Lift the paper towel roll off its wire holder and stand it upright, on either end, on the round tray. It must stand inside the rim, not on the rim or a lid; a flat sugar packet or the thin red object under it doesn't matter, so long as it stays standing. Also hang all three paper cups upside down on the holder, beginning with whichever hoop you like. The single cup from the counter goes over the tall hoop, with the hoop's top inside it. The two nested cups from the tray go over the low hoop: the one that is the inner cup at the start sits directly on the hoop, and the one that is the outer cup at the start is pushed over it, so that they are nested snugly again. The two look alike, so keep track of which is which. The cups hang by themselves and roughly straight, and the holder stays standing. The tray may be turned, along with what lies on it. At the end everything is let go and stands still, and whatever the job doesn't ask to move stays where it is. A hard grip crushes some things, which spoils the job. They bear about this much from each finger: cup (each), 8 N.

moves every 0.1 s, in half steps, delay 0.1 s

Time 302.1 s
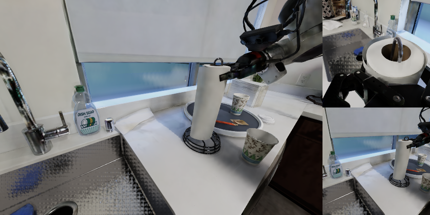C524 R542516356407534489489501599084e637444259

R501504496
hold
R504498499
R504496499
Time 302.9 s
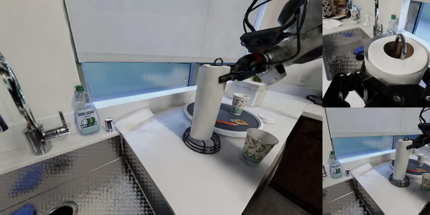C524 R542517356407534490489500599084e637444259

R501496498
R501496498
R501496498
R501496498
R501496498
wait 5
R501496498500500500460
R501498498500500500460
R501498498500500500460
R501500498500500500460
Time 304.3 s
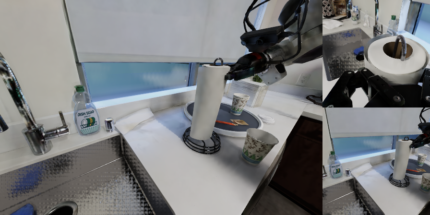C524 R542517356406534490489500599067e637444259

R501502498501500498460
R501502498501500498460
R501502498501500498460
hold
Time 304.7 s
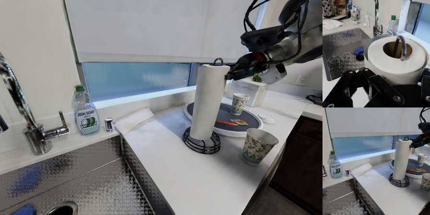C524 R542517356406534490489500599065e637444258

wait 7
R500456500
R500410500
R500366500
R500338500
R498328499
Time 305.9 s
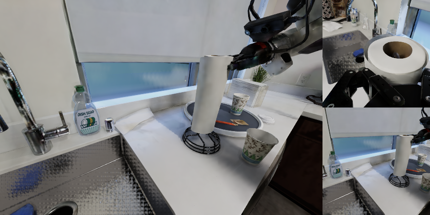C524 R543506356406534491490499599065e639444254

R498334499
R497344501
R496350505
R497354510495496496490
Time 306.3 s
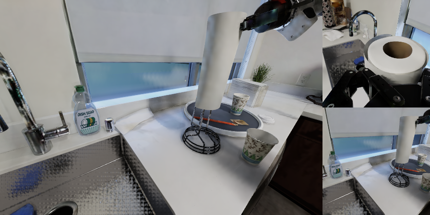C524 R543479354406533492491498600065e642443247

R496354513495496496490
R498354514495496496490
R499354516
R500356519497498495490
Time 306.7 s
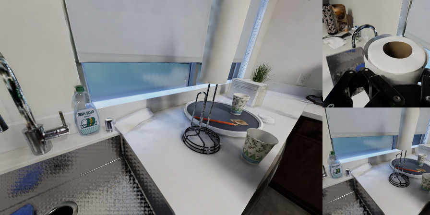C524 R542456353406532491490499600065e643443246

R499356523497498495490
R510382562497498495490
R520406603496496492490
R527456632496498492490
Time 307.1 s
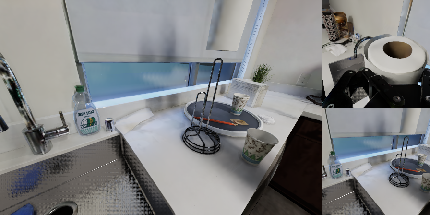C524 R544432352405531492491498600065e642443248

R525498651496498492490
R522524650496500492490
R520536636495500494490
R519536624497500497490
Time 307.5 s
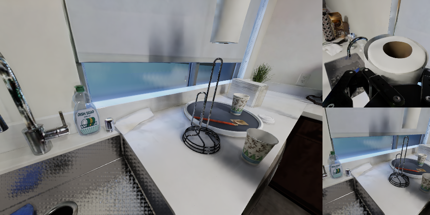C524 R550428368406533494493499600065e638445261

R522534614496502499490
R526538609498502499490
R527542607497502501490
R527548605499502502490
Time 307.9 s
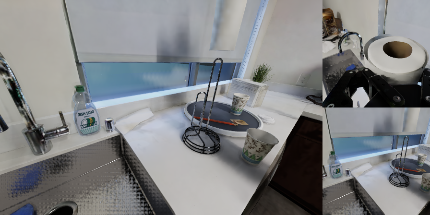C524 R554434382407535498498500600065e636448271

R525552605499502504490
R526558603501504504490
R526560603501504504490
R526560603501506504490
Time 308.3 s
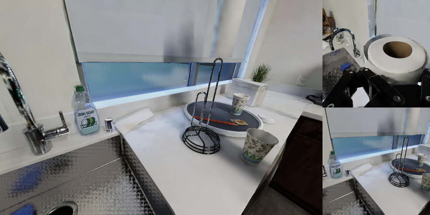C524 R560440394407536502503501600065e635450278

R525560605503508503490
R525562607503508503490
R525564605503510503490
R525564605503510505490
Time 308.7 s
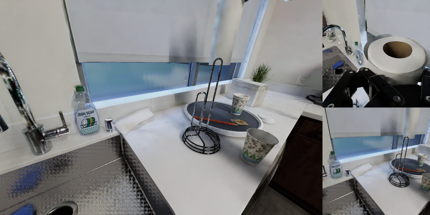C524 R565448405407536508509501600065e635453284

R525566605503510505490
R526568603503510505490
R526570603503510503490
R526570603503510503490
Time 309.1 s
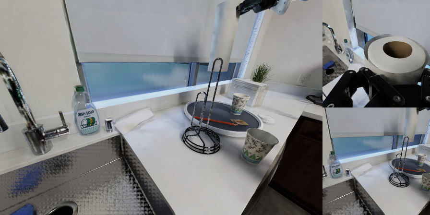C524 R570457417408536515516501599065e635456289

R527572601503510503490
R527572601505510504490
R525576598505510506490
R526578596505510506490
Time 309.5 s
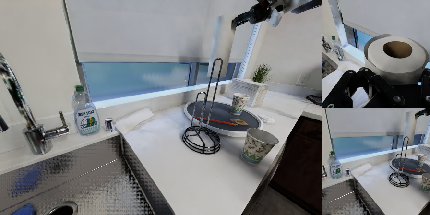C524 R574466428409536522524501597065e635460294

R525582594503510503490
R525582594503510503490
R522584589503508503490
R523588587505506504490
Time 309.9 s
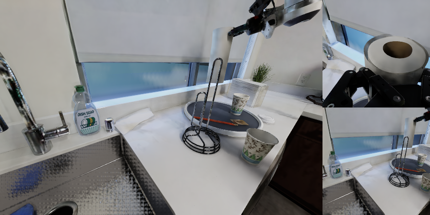C524 R579476438411536529531501595065e635464300

R521590586505506504490
R520596582505506504490
R516600576505504506490
R513602571505502506490
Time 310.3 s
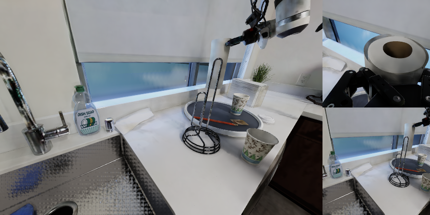C524 R583487447413537533536501593065e635469305

R508606559505500506490
R505608550505500506490
R500598540505498506490
R499592531505498506490
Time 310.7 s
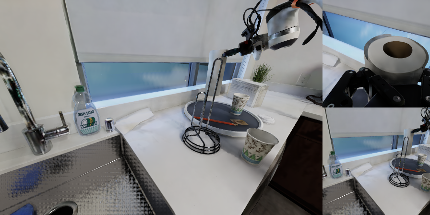C524 R585501452414537535538501592065e635475310

R497582522505498506490
R496570518505498506490
R498562514504498508490
R498556512504498508490
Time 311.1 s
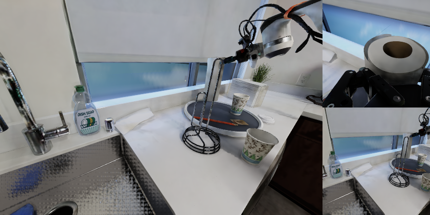C524 R585511454414537535538500592065e635478312

R498552512504498508490
R498546512502498507490
R498542512502498507490
R498542512502498507490
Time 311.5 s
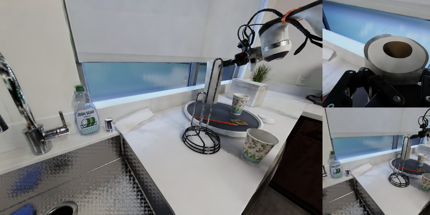C524 R585515454414537535538501593065e635478312

R498542512504498508490
R498540512504498508490
R498540512504498508490
R498540512504500508490
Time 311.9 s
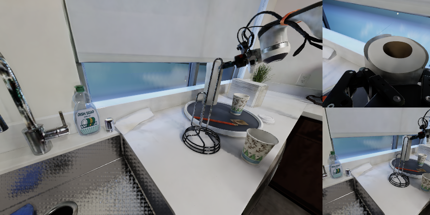C524 R585517454414537535538501593065e635479312

R498536512505500506490
R498532512505498506490
R498526512502498507490
R498524512502498507490
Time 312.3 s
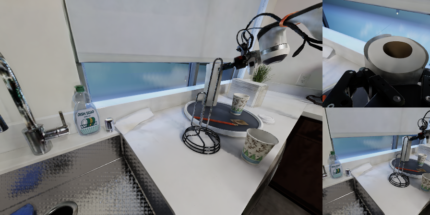C524 R585519454414537535538500593065e635479313

R498524512502498507490
R498524512502498507490
R499522510503498505490
R499516510
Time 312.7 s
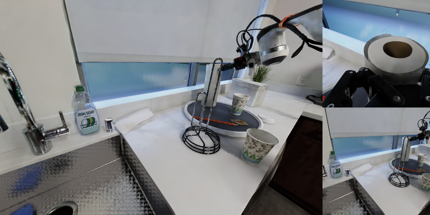C524 R585521455414536535538501592065e635480313

R498504508
R498496506
R497496501
hold
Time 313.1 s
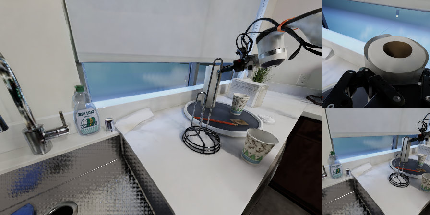C524 R585522456413534535538500593065e635481314

hold
hold
hold
hold
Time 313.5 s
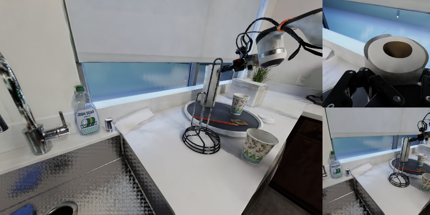C524 R585522456413534535537500593065e635482315

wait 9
R501502498500500500519
R501502498500500500519
R501502498500500500519
R501502498500500500515
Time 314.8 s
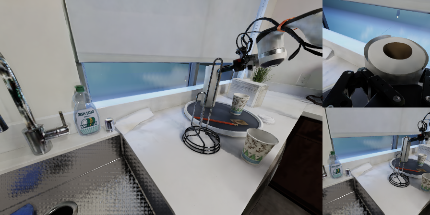C524 R585522456413534535537500593076e635482315

hold
hold
hold
hold
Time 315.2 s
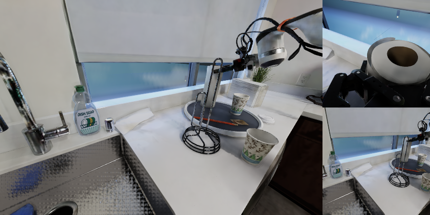C524 R585522456413534535537500593084e635482315

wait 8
R527498488
R556498476
R561498473
R576492465
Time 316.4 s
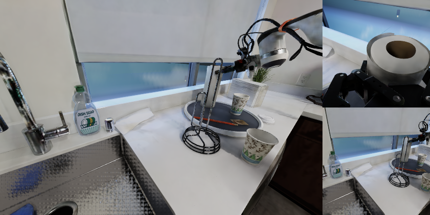C524 R589523455413534535537500593084e636481314

R578490460
R565490462
R565496455
R566502450
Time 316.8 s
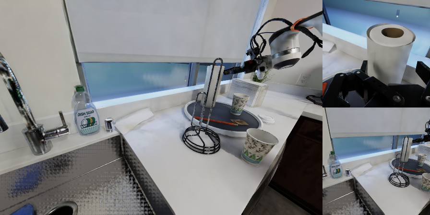C524 R601523451413534535537500593084e641477312

R570508445500498500500
R574512440499496502500
R577516436
R575518436499496502500
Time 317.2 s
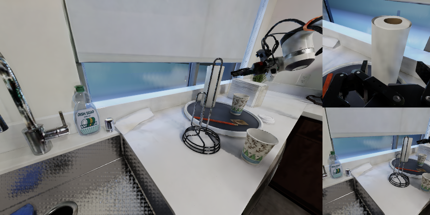C524 R612524445412533534536500593084e645473308

R572524433499494502500
R568528431499494502500
R566530433500494500500
R563536434500494500500
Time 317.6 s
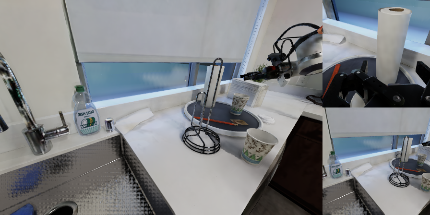C524 R623528436410530532534501594084e649471306

R561540433500492500500
R559544433500492500500
R557552439501492498500
R554560444501494498500
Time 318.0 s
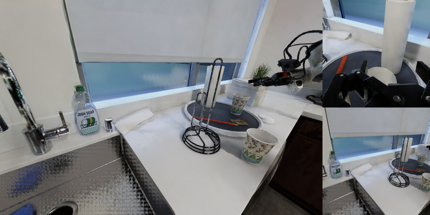C524 R634534427409527530531501595084e654470304

R552566447501494498500
R542578459498494499500
R537590470498494499500
R531594481499494497500
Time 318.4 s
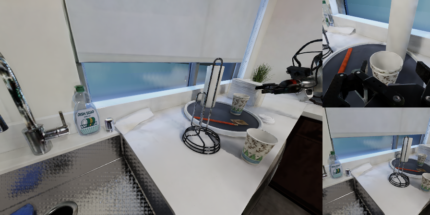C524 R641542420408526529530500595084e657471304

R520580490499494497500
R514572496499494497500
R508560502499494497500
R506552506501494496500
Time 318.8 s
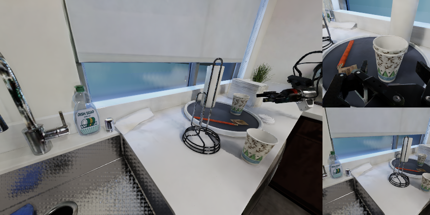C524 R645553417407525528529501596084e659474307

R506546508
R507542511
R508538513
R508534515
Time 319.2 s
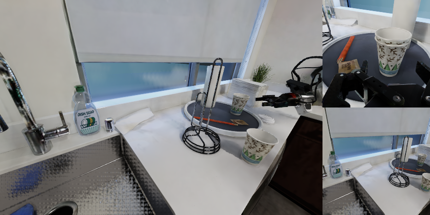C524 R645558416407525528529500596084e660477308

R508532515
R508532515
R506530514
R505526516
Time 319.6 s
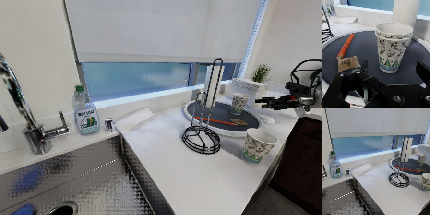C524 R645561416407525528529500596084e660478309

R505520516
R505516516
R505512516
R503512516
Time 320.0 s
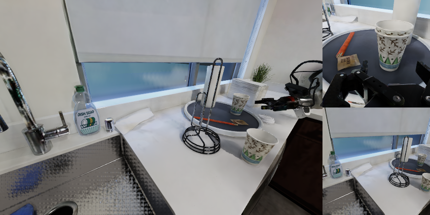C524 R645563416407525527528500596084e661479310

R504512514
R503512509
R503508505
hold
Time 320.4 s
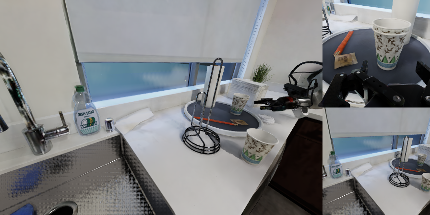C524 R646564418407526527527499596084e662481311

hold
R499496497
R497494497
R497496497
